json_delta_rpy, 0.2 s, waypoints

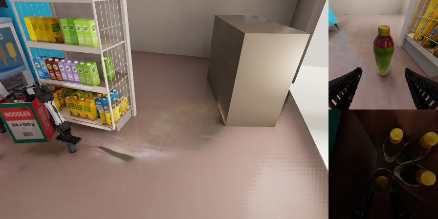R 50 52 140, -32 41 -85, 87 49 -9, 30. L 377 323 69, 90 -23 -38, -25 -97 0, 93. Camera -907 -1571 1074, 80 27 -53, 32 -95 0

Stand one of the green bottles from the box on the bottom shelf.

{"right": {"position": {"x": -0.3, "y": -5.0, "z": 69.4}, "rotation": {"roll": 8.8, "pitch": 1.0, "yaw": -3.0}, "grip": 0.26}, "left": {"grip": 1.00}}
